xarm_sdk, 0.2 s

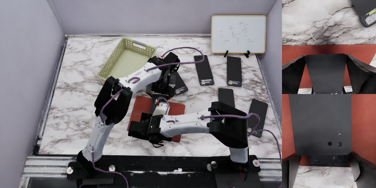R 167 20 24, 61 -13 -78, -25 -97 -3, 92. L 332 -14 50, 20 -11 -97, -20 -98 7, 75. Camera -155 76 940, 49 0 -87, -3 -100 -2
right.set_servo_cartesian([166.7, 19.6, 23.9, -178.0, -38.6, -15.5])
right.set_gripper_position(846)
left.set_servo_cartesian([331.8, -13.7, 50.0, 176.1, -12.6, -11.0])
left.set_gripper_position(692)

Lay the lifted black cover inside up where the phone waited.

right.set_servo_cartesian([165.5, 14.8, 50.6, -174.2, -37.8, -16.9])
right.set_gripper_position(850)
left.set_servo_cartesian([343.3, -6.3, 105.3, 158.5, -16.6, -5.9])
left.set_gripper_position(563)
